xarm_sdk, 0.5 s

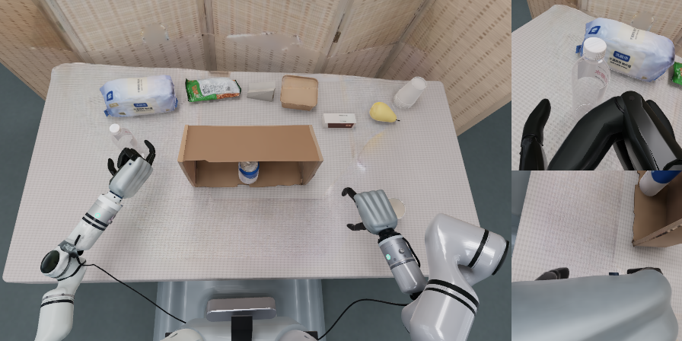R 331 -286 145, 11 42 -90, 97 16 19, 76, tips -3 89 131, -12 150 143, -18 80 87, -32 84 75, -49 86 65. L 467 320 187, 74 34 -58, 49 -86 12, 96, tips 25 72 138, 39 155 144, 31 82 79, 47 86 69, 60 82 57. Camera 148 4 969, 33 -4 -94, 2 -100 4
right.set_servo_cartesian([331.1, -286.1, 145.0, 167.9, -23.1, 104.2])
right.set_gripper_position(639)
right.move_thumb(-2.6, 89.0, 131.1)
right.move_index(-11.6, 149.5, 143.2)
right.move_middle(-18.1, 80.1, 87.1)
right.move_ring(-32.4, 84.0, 75.3)
right.move_little(-49.1, 86.1, 64.9)
left.set_servo_cartesian([466.8, 320.3, 187.2, 168.0, -53.5, 39.5])
left.set_gripper_position(791)
left.move_thumb(25.2, 71.6, 138.1)
left.move_index(39.4, 154.7, 143.7)
left.move_middle(31.1, 82.1, 78.9)
left.move_ring(47.2, 85.9, 68.9)
left.move_little(59.8, 81.7, 57.5)

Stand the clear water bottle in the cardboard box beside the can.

right.set_servo_cartesian([334.9, -408.8, 163.5, 165.6, 1.8, 116.1])
right.set_gripper_position(701)
right.move_thumb(-2.5, 89.5, 130.6)
right.move_index(-11.7, 148.7, 143.2)
left.set_servo_cartesian([493.4, 343.6, 172.3, 180.5, -60.4, 31.3])
left.set_gripper_position(775)
left.move_thumb(25.1, 72.2, 137.9)
left.move_index(39.5, 154.1, 143.8)
